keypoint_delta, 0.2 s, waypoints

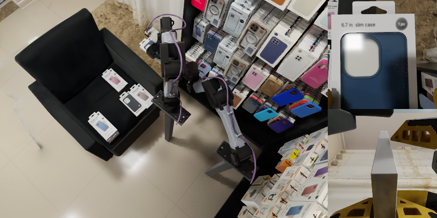R 16 1129 703, -76 -1 65, 0 -100 -1, 15. L -40 1103 755, -34 87 35, 66 -4 75, 92. Camera 1473, 0 94 34, 100 0 0

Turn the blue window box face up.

R500501499500484502500514502 L497502495502499506496501499
